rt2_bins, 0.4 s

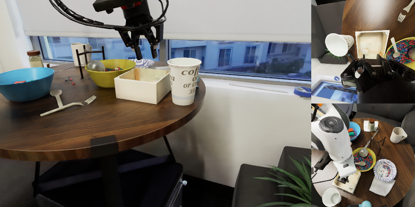R 583 -23 114, 15 -12 -98, -32 93 -17, 49. Camera 153 -481 245, 64 64 -42, 70 -72 -2

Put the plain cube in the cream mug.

0 128 125 118 127 128 129 115
